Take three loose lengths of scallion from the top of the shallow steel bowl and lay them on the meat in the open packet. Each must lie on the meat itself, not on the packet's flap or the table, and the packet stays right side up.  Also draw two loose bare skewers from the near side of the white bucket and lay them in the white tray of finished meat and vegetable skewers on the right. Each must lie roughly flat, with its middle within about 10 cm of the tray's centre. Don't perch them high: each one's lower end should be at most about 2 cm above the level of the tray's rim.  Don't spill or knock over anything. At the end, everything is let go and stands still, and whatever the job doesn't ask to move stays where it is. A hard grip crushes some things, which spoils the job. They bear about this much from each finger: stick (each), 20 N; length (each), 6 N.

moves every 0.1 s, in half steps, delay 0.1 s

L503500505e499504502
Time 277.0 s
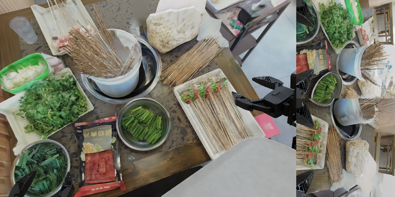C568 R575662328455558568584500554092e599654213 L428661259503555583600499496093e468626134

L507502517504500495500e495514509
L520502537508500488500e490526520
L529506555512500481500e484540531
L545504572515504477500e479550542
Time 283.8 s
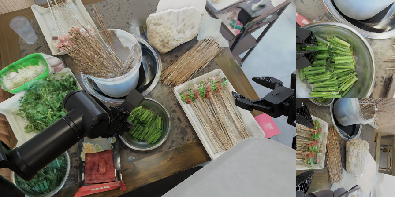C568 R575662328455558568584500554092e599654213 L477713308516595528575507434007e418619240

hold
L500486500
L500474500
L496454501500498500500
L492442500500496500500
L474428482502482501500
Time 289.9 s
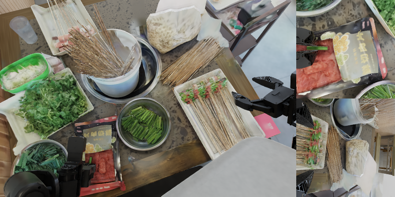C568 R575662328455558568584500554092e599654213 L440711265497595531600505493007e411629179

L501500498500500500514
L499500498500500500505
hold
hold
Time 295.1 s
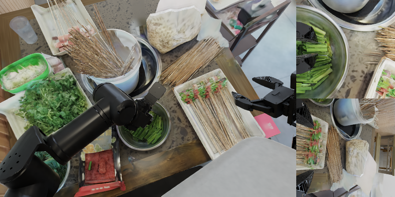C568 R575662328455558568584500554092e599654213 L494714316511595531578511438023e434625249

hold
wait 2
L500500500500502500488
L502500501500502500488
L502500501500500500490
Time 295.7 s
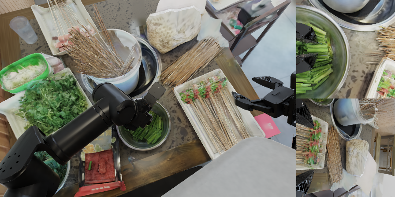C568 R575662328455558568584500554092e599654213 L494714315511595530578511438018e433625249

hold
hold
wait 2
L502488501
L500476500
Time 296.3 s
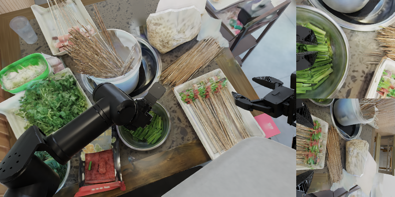C568 R575662328455558568584500554092e599654213 L494714315511595530578511438013e433625249

L496456499
L492442498
L477426480
L461416461e437460479
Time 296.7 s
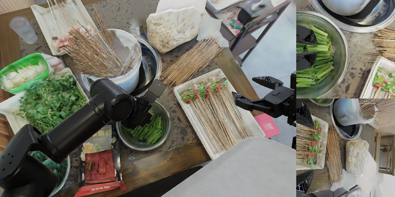C568 R575662328455558568584500554092e599654213 L493705313511595529578510438013e431622249

L449416453e427450472
L445416452
L467452471
L485482495
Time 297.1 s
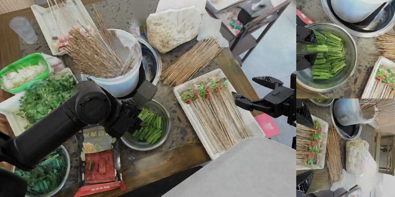C568 R575662328455558568584500554092e599654213 L485690304511595530578510438013e420615245

hold
hold
L501500496501500498500e497502495
L507502492499500496500e497512489
L513504483498498491500e500526479
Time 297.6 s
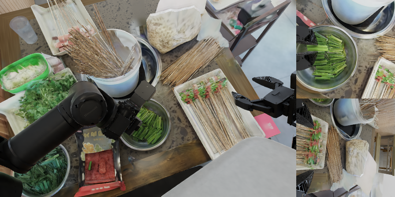C568 R575662328455558568584500554092e599654213 L485689304512595530578510438013e418616243

L520508477500494487500e499540468
L519510472499490483500e499550456
L518510468498488480500e500556444
L509510463499486483500e499558433
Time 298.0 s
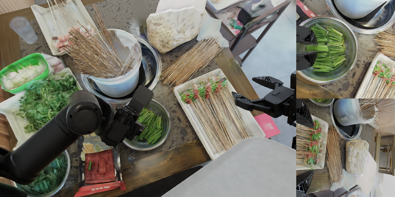C568 R575662328455558568584500554092e599654213 L489690299520593530581502442013e418623236

L498514460499482483500e501560421
L482516455498478485500e500556408
L464518454498474487500e501550400
L448522449497474491500e503542394
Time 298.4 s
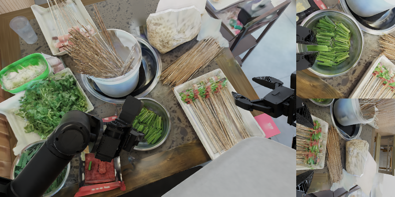C568 R575662328455558568584500554092e599654213 L487693291526591533588492453013e418634220

L434526443497472497500e502532390
L423526437495470503500e502520388
L414526430494472505500e502508390
L411524427495474509500e501498394
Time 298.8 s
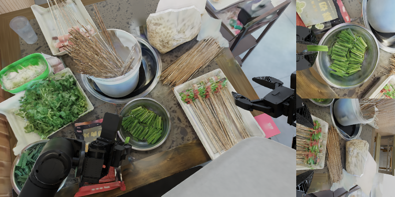C568 R575662328455558568584500554092e599654213 L474697280520591535595490471013e419640199

L408520424494478513500e501488400
L414516424494480513500e502482411
L416510431493482515500e501478421
L427506436493486515500e501476435
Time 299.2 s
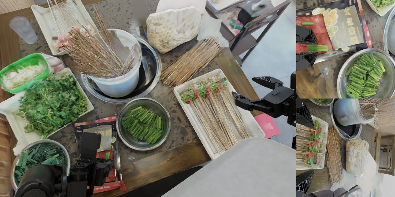C568 R575662328455558568584500554092e599654213 L457701266508594534599497486013e419638181

L441504447496490513500e499478448
L456502460497494510500e499482460
L476500474498496506500e500488479
L488498490e498496493
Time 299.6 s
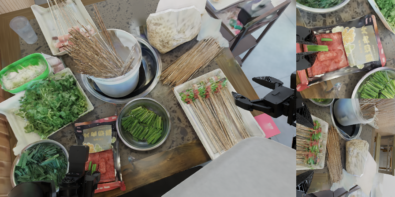C568 R575662328455558568584500554092e599654213 L446702257498595532600504493013e419634171

hold
hold
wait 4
L500514500
L500528500
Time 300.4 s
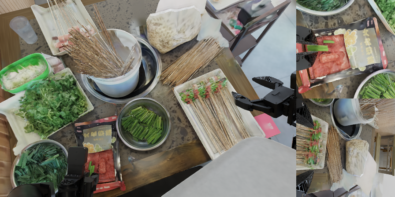C568 R575662328455558568584500554092e599654213 L445702256497595531600505493013e419634170

L506532495e483484501
L506528493e472472504
L501524490
L503518490
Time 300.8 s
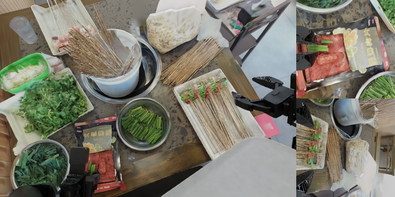C568 R575662328455558568584500554092e599654213 L445706257497594533600506494013e417632170

L504514495
L503512497e486488506
L503514497e483486507
L499514496
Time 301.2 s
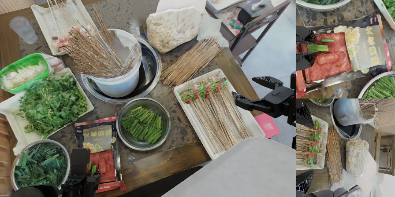C568 R575662328455558568584500554092e599654213 L445709257497595532600505494013e416631170

L502514494
L503510497
L503508497
L503506497
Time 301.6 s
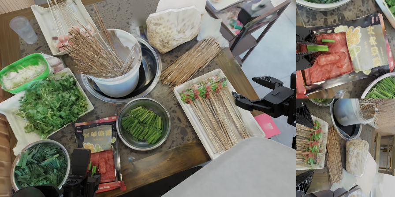C568 R575662328455558568584500554092e599654213 L445711256497595532600506493013e415630170

L502504499
L502502499
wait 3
L501502498498502499515
L500500500498502499515
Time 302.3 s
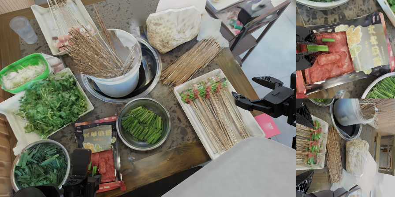C568 R575662328455558568584500554092e599654213 L445711256497595531600505493014e415630170

L500500500500500500512
hold
hold
hold
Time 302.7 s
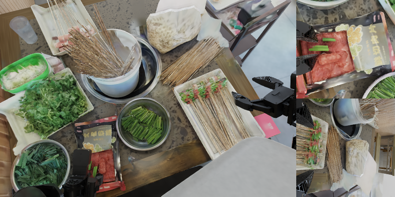C568 R575662328455558568584500554092e599654213 L445712256497595531600505493026e415630170

hold
L500478500
L500458500
L493444488
L493440475
